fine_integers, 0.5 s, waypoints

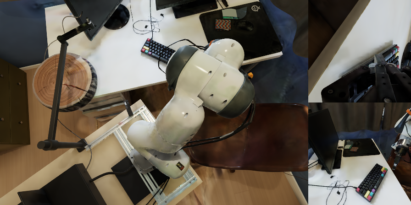R 291 -351 72, 71 35 -61, 54 27 80, 0. Camera 2 -11 1046, 21 -12 -97, -59 -81 -3
29125,-35065,7168,12915,20916,10317,0

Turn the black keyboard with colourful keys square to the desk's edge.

29679,-36079,5883,12677,20682,9880,4
